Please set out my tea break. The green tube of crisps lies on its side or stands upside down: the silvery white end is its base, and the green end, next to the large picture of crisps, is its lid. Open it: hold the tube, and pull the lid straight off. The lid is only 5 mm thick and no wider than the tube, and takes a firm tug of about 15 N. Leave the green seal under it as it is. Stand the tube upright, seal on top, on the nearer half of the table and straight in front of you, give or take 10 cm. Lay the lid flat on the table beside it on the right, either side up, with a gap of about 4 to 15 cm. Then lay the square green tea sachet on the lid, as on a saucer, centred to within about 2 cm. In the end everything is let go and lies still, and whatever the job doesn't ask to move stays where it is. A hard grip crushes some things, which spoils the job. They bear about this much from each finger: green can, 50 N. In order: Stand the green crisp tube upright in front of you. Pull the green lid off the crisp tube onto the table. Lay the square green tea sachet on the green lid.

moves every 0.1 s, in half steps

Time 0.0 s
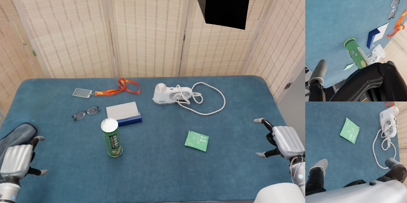C550 R596678359455574551498443582101e624615281 L405688345552567553479450584098e385622266

R469498506495490490482 L515510509501502486500
R441494509490480479482 L529518518500502472500
R405488514484468469493 L546530532499506458500
R388490517481460460500 L555536538500506448500
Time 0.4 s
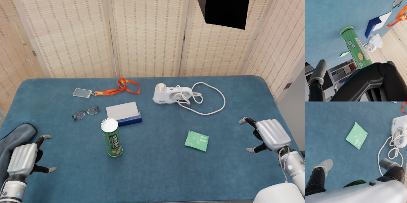C550 R586677360461583540481450584084e623607286 L411691348565555552471454584098e386626268

R378486520481454460500 L559542541498508446500
R380488521481454460500 L561542539496508446500
R380488521485452463500 L559542539494510447500
R378486522487448465500 L561542539494510447500
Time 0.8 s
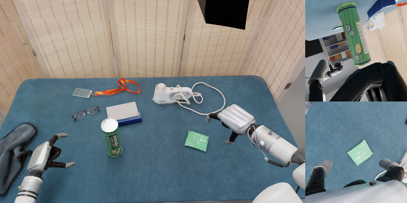C550 R558674365478596515438474574084e613588300 L424699357586520546459473587098e391639276

R380486521489446467500 L561542541492512449500
R378484522490444469500 L563542541490512449500
R388488519492446473500 L561540539490512455500
R396488518496448478500 L563538535489512457500
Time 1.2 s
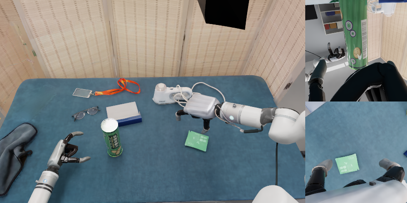C550 R537671369491600502415491552084e602579310 L434705364591492540459492591098e398648282

R423496512499458482500 L558526529492508473500
R441498507501466486500 L552516522497506492500
R472500502499482492500 L527504514
R488500499502492498500 L508502505
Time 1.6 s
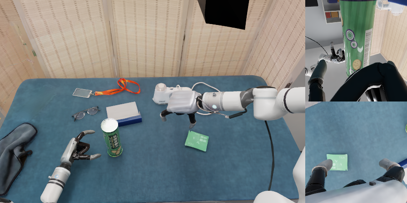C550 R524670371500600500405500531084e591577318 L444709369592482536463500593098e403653287

hold
hold
hold
hold
L515510509
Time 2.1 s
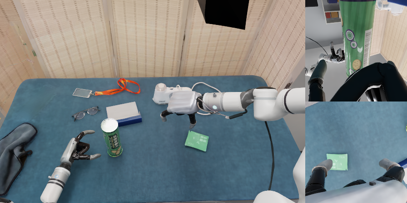C550 R525671371500600500405500531084e591578318 L444709369592483536463500593098e404654287

L535520519
L549518520
L543512517
L533508515
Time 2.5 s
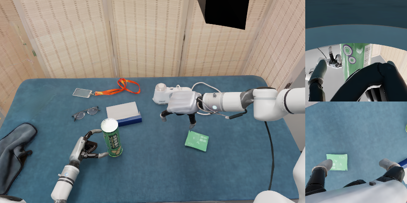C550 R525671370499600500405499531084e591578318 L451712372592483536463500593098e408657289

L517504509
L515502507
L515500507
L520500506
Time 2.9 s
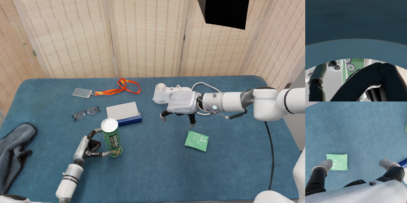C550 R525671370499600500405499531084e591578318 L454713374592483536463500593098e410658290

L518500505
L517500507
L512498505
L512498503
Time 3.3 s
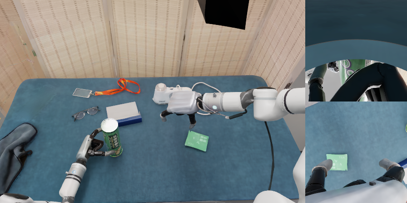C550 R525671370499600500405499531084e591578318 L457713375592483536463500593098e411659291

L512500505
L510500503498500498460
L506500500498500500460
L502500500500500500460
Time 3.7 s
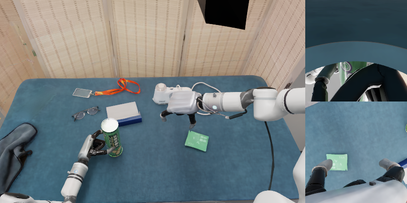C550 R525671370499600500405499531084e591578318 L458713375591483536463500593065e411659291

L500498502500500500460
L500498500500500500460
L500498500500500500460
hold
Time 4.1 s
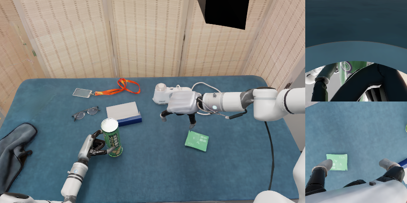C550 R525671370499600500405499531084e591578318 L458713375591483537463501593065e410658291

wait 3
L500472500
L500446500
L504428500511502515490
L508426499519506534490
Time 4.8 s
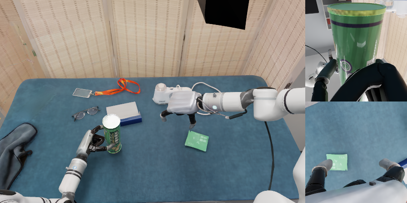C550 R525671370499600500405499531084e591578318 L460703375593490534465493593065e405653292

L514448497525508544490
L516474497528508548490
L525490494530510551490
L527492492532512553490
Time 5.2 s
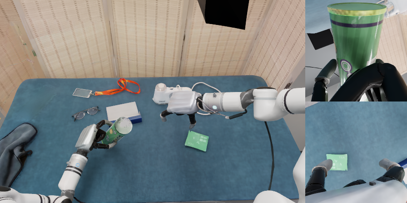C550 R525671370499600500405499531084e591578318 L463698374593520530479463590065e403650293

L525492494532512553490
L525492494534510553490
L525492494534510551490
L527492492534510551490
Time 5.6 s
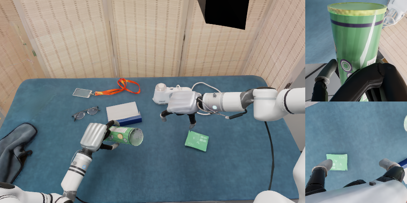C550 R525671370499600500405499531084e591578318 L467698373582548532505439579065e404650295

L527492492534508551490
L527492492534508551490
L527492492534510549490
L529492492536510549490
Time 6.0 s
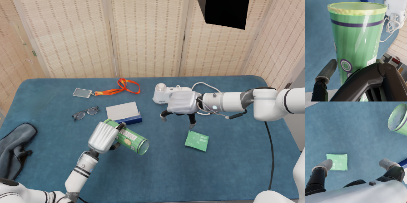C550 R525671370499600500405499531084e591578318 L471696372561566543535429561065e406650297

L527494492536508549490
L527494490536508549490
L527494492538508549490
L527494492538508549490
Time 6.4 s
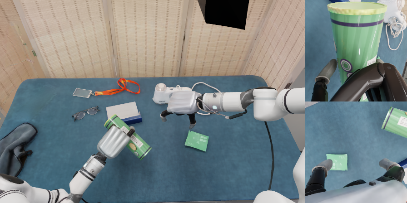C550 R525671370499600500405499531084e591578318 L475696371540571558560432542065e408650299

L527496490538508549490
L527498490538508549490
L529498490538506547490
L527498492538506547490
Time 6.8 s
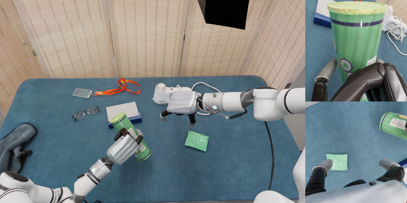C550 R525671370499600500405499531084e591578318 L480694370515559579586452520065e410650301

L529498490538506547490
L527500492540506547490
L527500490541506545490
L525500492540504547490
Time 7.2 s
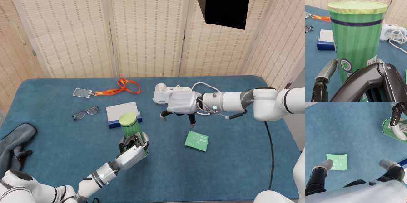C550 R525671370499600500405499531084e591578318 L484693369500535594598481507065e412652303

L523528492537504541490
L523556494531504535490
R476502500 L515564493519502520490
R454504500 L508556495506502504490
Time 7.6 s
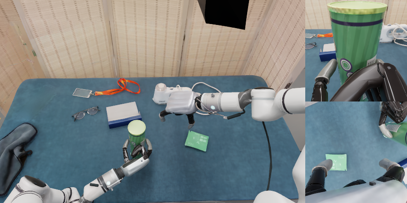C550 R522671371500600500405500531084e590579320 L487703368496518598600500504065e419658301

R422506496 L504542496
R410510499 L504532496
R402512496 L504516496
R404514496 L504512496
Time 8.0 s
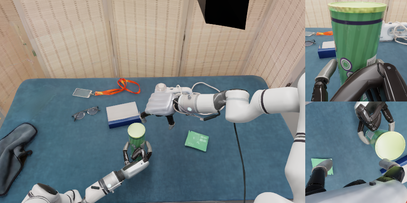C550 R504673371500600502405499530084e585584325 L487707368496516599600499504065e425663299

R412514497 L504512494
R418514496 L504512494
R442512495494504500500 L504512494
R454508492 L504512494
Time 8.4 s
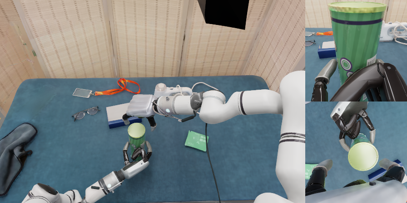C550 R490676370500600500405500530084e580591331 L487707368496516599600499504065e425663299

R476504498 L504512496
R490498501e490496501 L504512496
R500498504e508508501 L504512496
L504512496
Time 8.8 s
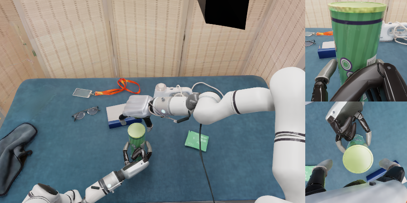C550 R487676370500600500405500531084e575589331 L487707368496516599600499504065e425663298

L504512494
L504512494
L504512496
L504512496
L504512496
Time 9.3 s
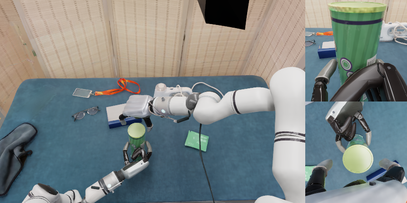C550 R487676370500600500405500531084e575589331 L487707368496516599600499504065e425663298

L504512496
L504512494
L504512494
L504512496
R500512502 L504512496
R500524506 L504512496
R500528504 L504512496
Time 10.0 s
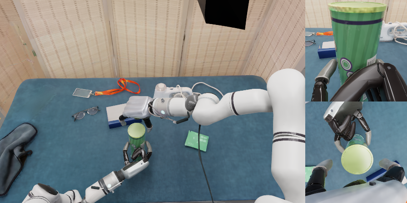C550 R487679371500600500405500531084e575591332 L487707368496516599600499504065e425663298

R500520502 L504512496
R498516502 L504512496
R500514502 L504512496
R502516500 L504512496
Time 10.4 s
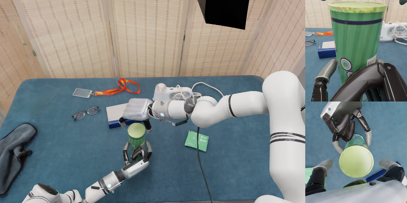C550 R487682371500600500405500531084e574594333 L487707368496516599600499504065e425663298

R502510502 L504512496
R502512500500500500495 L504512496
R500514500500500500495 L504512496
R500510500 L504512496
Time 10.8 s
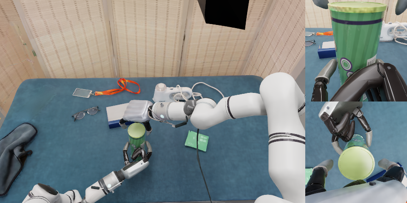C550 R487684371500600500405500531081e574595334 L487707368496516599600499504065e425663298

L504512496
L504512496
L504512496
L504512496
L504512496
L504512496
L504512496
L504512496
L504512496
L504512496
L504512496
L504512496
R500500498500500500460 L504512496
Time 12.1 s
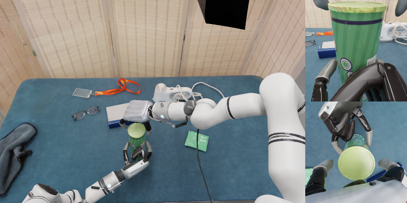C550 R487684371500600500405500531073e574596334 L487707368497516599600498504065e425663298

R500500498500500500460 L504512496
R500500500500500500460 L504512496
R500500500500500500460 L504512496
R500500500500500500460 L504512496
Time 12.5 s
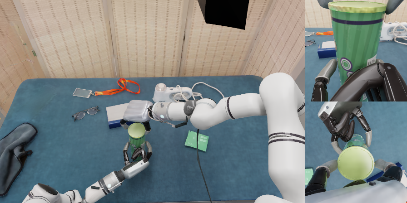C550 R487684371500600500405500531065e574595334 L487707368497516599600498504065e425663298

R500496500 L504514496
R500490500 L504518496
R500486500 L502520496
R498480502 L500520498
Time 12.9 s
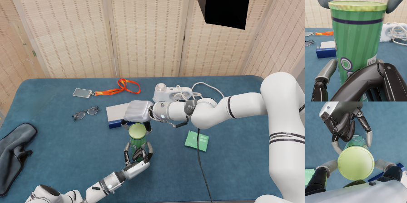C550 R488684370501600499405502531065e574594333 L488707368498515599600498503065e427664298

R496474504 L498520500494500504490
R493466508 L496520502494498506490
R489460509 L494518504494498506490
R498476504 L494516502496498506490
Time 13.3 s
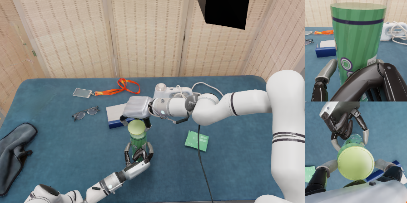C550 R487679371500600500405500531065e575592332 L488707367498516599600497503065e426664298

R500484500 L494514502498498506490
R498476502 L494508502
R500472502 L494500504
R500480502 L494502504
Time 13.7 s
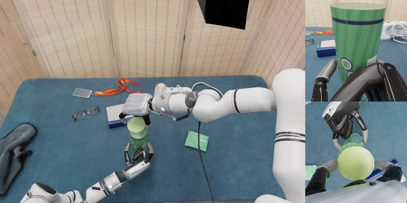C550 R487674371500600500405500531065e577591331 L488707367497517598600499503065e424663299

R502492502 L496502504
L496502504
L496502504
L496502504
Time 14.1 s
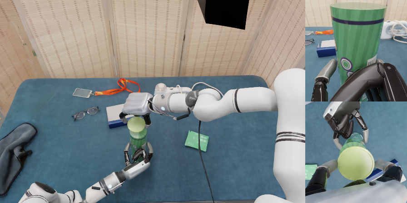C550 R487674371500600500405500531065e577590331 L488707367497517598600499503065e424662299

L496502504
L496502504
L498502502
L498502502
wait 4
R530498500 L498502502498500500537
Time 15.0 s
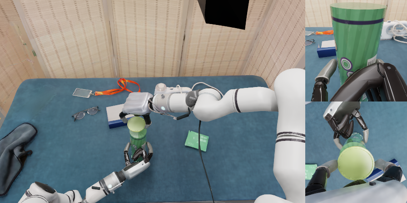C550 R487673371499600500405499531065e580591330 L488707368497517598600499503066e424662299

R560496499 L498502502500500500537
R602508502500508496490 L500502500500500500528
R619516497496516498490 L509492493500502496507
R568534473492514497490 L506492494
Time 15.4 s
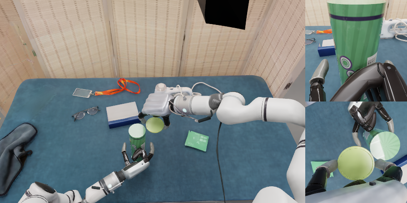C550 R505676370501600499407501537065e594596325 L487708368496518598600500504093e424662299

R552528500496530498490 L502494498
R557528517502544494490
R570554532504564498490
R565594511500566498490
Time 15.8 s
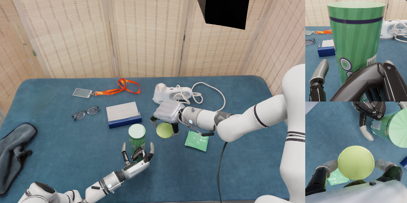C550 R514683371502600499418502558065e580582327 L487707368496518598600500504093e424662299

R552616500498554498490 L502496478
R536616501500542500490 L501494456
R535624495502538502490 L495494431
R535624495504536502490 L486492419
